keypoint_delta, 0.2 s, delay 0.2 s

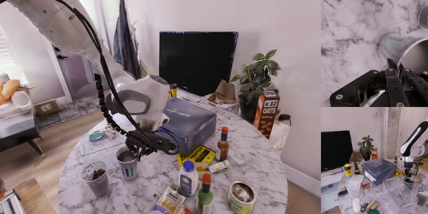R -129 483 480, -33 94 -1, -94 -33 0, 7. Camera 584, -4 47 88, 100 8 0

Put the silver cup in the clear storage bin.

R498500497502500501510504501
